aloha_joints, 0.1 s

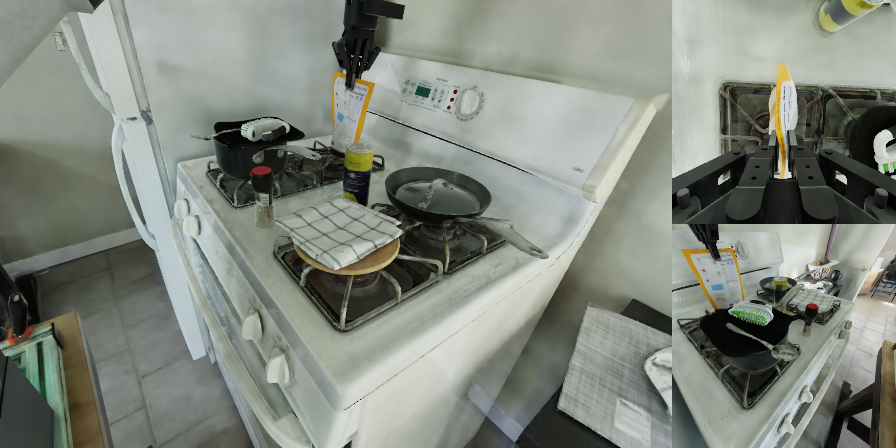R joints -169 -40 34 -79 -89 98, 754 290 233, -9 -1 -100, -99 -5 9, 8. Camera 245 -358 373, 50 67 -55, 82 -57 4
[-2.945, -0.690, 0.592, -1.385, -1.560, 1.716, 0.09]

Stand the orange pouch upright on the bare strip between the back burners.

[-3.066, -0.761, 0.762, -1.490, -1.569, 1.640, 0.00]
